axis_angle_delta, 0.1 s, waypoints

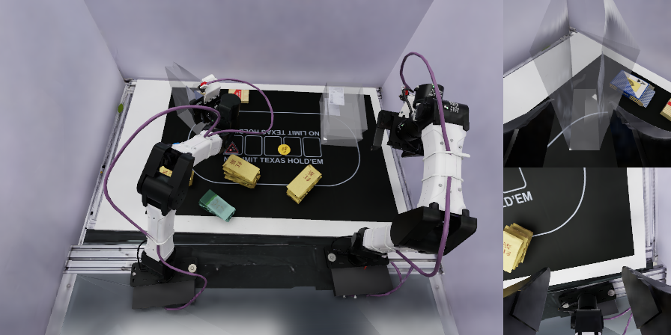R 254 -389 252, 39 -12 -91, -31 -95 -1, 86. L 515 182 197, 79 61 -8, 61 -79 -2, 62. Camera -147 67 933, 48 -6 -88, -8 -100 2

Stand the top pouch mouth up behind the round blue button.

right position: -0.1 -0.2 0.0; rotation: -0.79 0.47 -0.40 0.4; gripper: 8.6
left position: 1.9 5.2 -0.9; rotation: -0.02 -0.03 1.00 5.9; gripper: 4.5
